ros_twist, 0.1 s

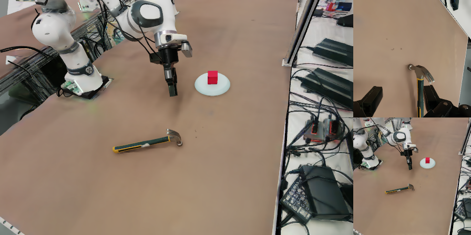R 564 -53 148, 33 -57 -75, 27 -71 66, 63. Camera 851 -533 646, -34 57 -75, 91 41 -11

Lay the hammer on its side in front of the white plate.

twist: {linear: {x: -0.030, y: -0.127, z: -0.016}, angular: {x: -0.27, y: -0.16, z: 0.01}}
gripper: {position: 0.063}
